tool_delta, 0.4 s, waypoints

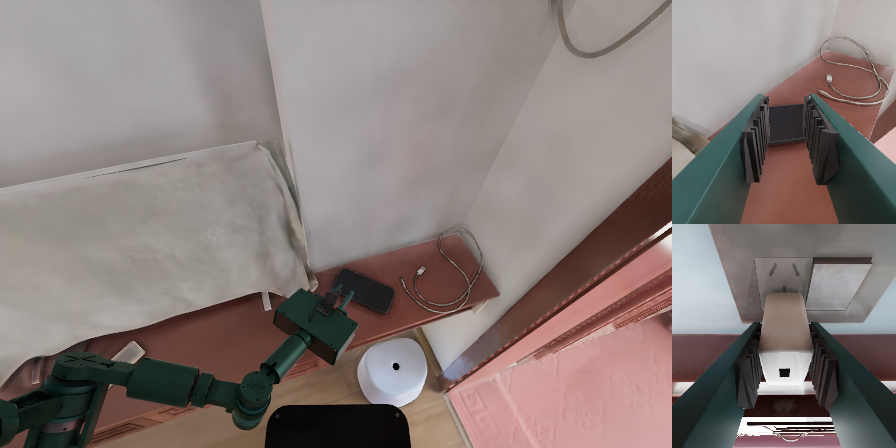R 805 414 392, 13 -1 99, 0 -100 -1, 28. L 13 698 328, 50 43 76, 84 1 -55, 23. Base. Camera 832, -1 79 61, 100 1 0

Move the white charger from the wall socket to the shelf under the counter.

R492499486500499500472 L500500500500500500499 B500500499
